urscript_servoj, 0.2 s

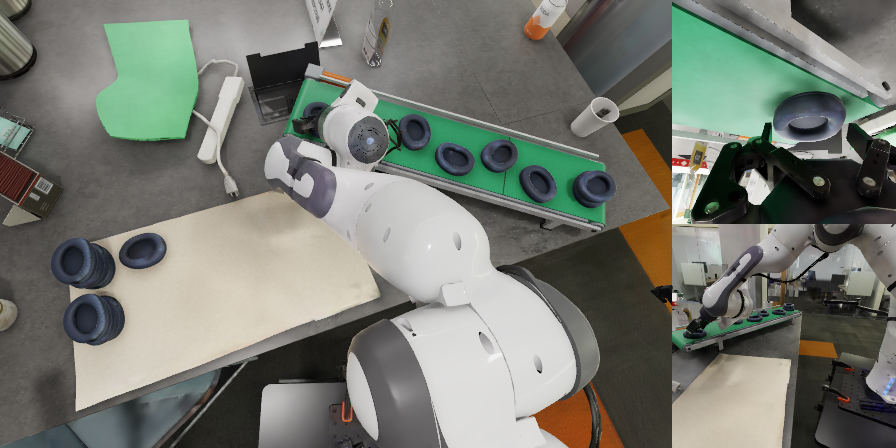R joints 9 43 6 -98 26 184 -31, 802 167 104, 64 18 -75, -27 96 0, 88. Camera 291 202 818, 32 -9 -94, -1 -100 9
servoj([0.1656, 0.7538, 0.1063, -1.7114, 0.4548, 3.2106, -0.5362])
rq_move(1)

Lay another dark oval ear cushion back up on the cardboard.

servoj([0.1911, 0.7904, 0.0763, -1.6685, 0.4587, 3.2096, -0.5236])
rq_move(0)
